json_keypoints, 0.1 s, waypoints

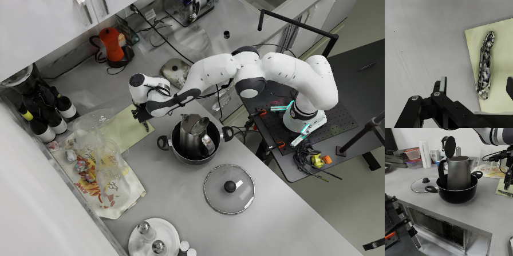R 713 -302 68, -2 -4 -100, 100 7 -2, 76. Camera 780 503 1447, -17 -42 -89, -93 37 0
{"arm": {"points": [715.2, -297.4, 187.6, 665.3, -305.2, 68.6, 761.2, -298.1, 66.7]}}

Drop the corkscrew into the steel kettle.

{"arm": {"points": [717.9, -299.8, 188.1, 669.9, -305.0, 68.2, 765.7, -296.1, 68.1]}}
